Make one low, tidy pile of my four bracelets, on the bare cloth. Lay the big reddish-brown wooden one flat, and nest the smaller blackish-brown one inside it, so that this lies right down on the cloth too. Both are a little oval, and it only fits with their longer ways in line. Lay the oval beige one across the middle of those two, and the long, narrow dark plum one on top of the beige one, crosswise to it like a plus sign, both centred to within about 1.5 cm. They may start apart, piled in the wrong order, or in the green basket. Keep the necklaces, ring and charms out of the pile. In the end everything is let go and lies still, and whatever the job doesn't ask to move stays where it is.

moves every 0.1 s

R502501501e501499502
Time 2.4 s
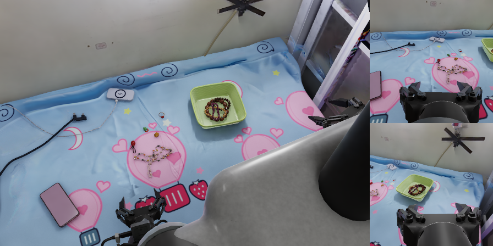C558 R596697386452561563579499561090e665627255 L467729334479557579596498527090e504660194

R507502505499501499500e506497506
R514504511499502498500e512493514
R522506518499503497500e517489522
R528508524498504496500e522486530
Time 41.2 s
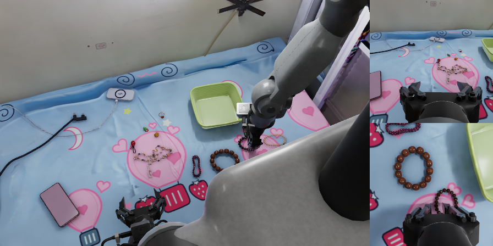C558 R557759385500600501505499600026e590596391 L467729334479557579596498527090e504660194

R501507499500499499485
R501504499500500499485
R501502499500500500478
R501502500500500500486
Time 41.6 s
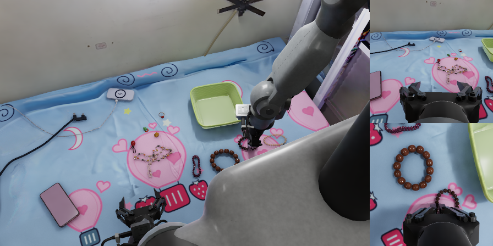C558 R557760385500600501505499600007e589597391 L467729334479557579596498527090e504660194

R501502500500500500494
R501502500500500500495
R501501499500500500495
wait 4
R501495500
R501489500
R499472499
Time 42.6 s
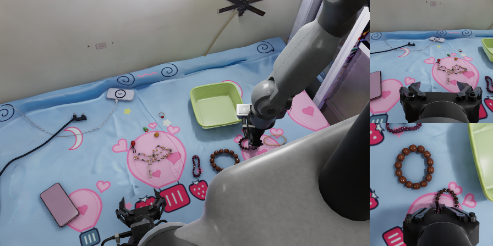C558 R557757384500600500505500600007e589595391 L467729334479557579596498527090e504660194

R496460498
R485460486
R476466474
R470480464e478488495
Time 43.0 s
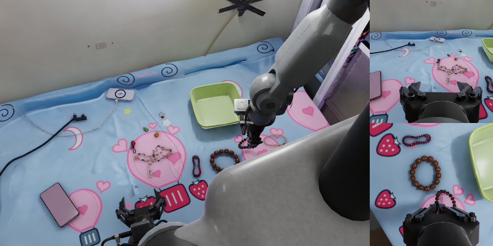C558 R552744377500600501506499600007e589586389 L467729334479557579596498527090e504660194

R469491464e473499497
R478498472
R485500479
R494500490
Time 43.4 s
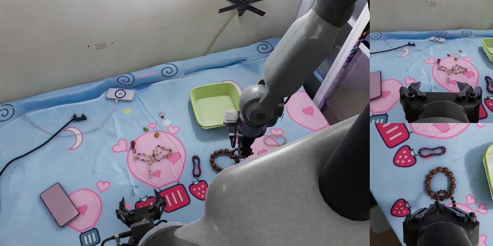C558 R545743368500600501505499600007e583586389 L467729334479557579596498527090e504660194

R496499496
hold
hold
R484505500499501500495
R469511501
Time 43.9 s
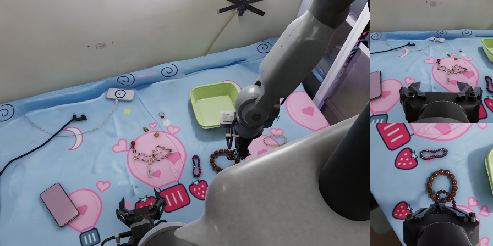C558 R541744368500600500506500600007e580588389 L467729334479557579596498527090e504660194

R470520501
R482526499
R494527498e498531504
R497525498e503530504
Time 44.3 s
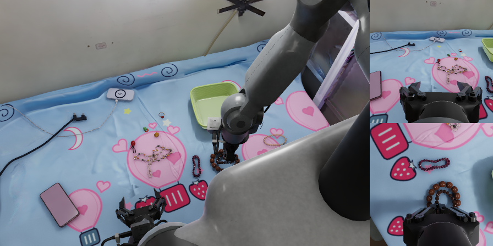C558 R535754368500600500506500600007e575597389 L467729334479557579596498527090e504660194

R499520498
R500517499
R499511500
R500507499
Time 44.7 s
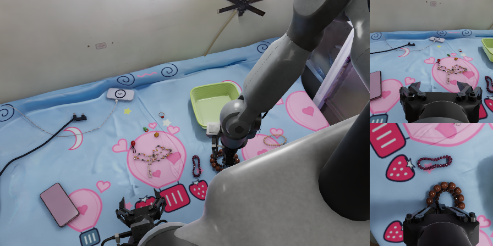C558 R535759368500600500506500600007e575604390 L467729334479557579596498527090e504660194

R500503500e505507501
Re505505501
R499500500500501500514
R499499501501501500508
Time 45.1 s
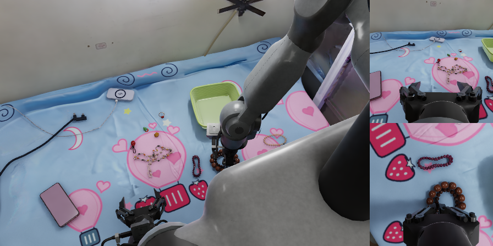C558 R535760368500600500506500600011e576605390 L467729334479557579596498527090e504660194

R499499501500500500506
hold
hold
hold
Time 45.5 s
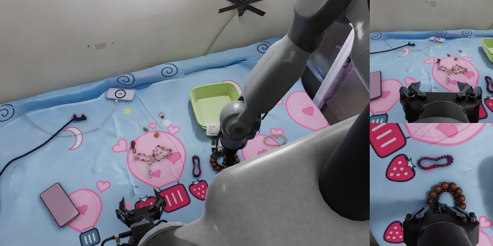C558 R535760368500600500506500600015e577604390 L467729334479557579596498527090e504660194

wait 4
R502489501500501500500
R504478502
R520477510501516500500
R535482517501531500500
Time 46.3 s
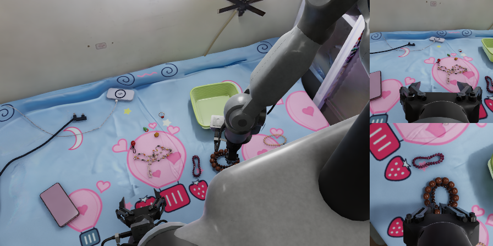C558 R539753370501600501521499598015e583599391 L467729334479557579596498527090e504660194

R546491521500538500506
R548496522499538501506
R550500522499538500505
R551500523500538500500
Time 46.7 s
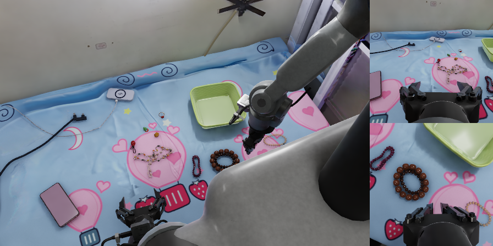C558 R555751378500600500563500578020e603598391 L467729334479557579596498527090e504660194

R549500523500538500500
R551500522500539500500
R546500522500536500500
R544500520500533500500
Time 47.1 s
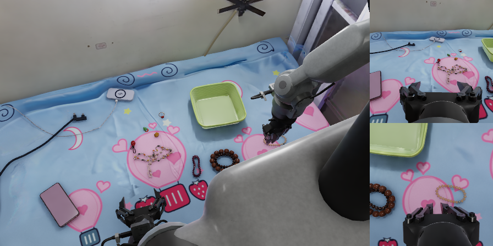C558 R575751387500600499595500530020e625599387 L467729334479557579596498527090e504660194

R531500515501523500500e544511483
R521500510500514500500e535513485
R508501502500507501500
R504501500500503500500
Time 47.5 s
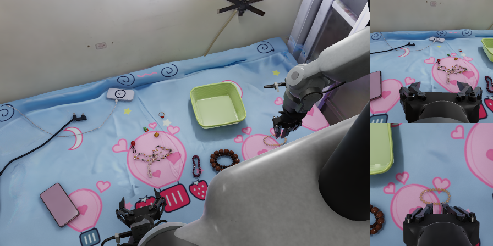C558 R582751391500600500599500513020e636602382 L467729334479557579596498527090e504660194

R501501498
hold
hold
R500501498
hold
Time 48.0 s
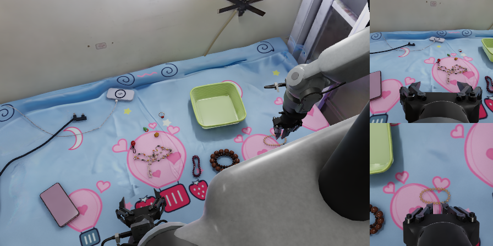C558 R582751391500600500599500513020e636602382 L467729334479557579596498527090e504660194

hold
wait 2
R505503502
R510505505
R518508508
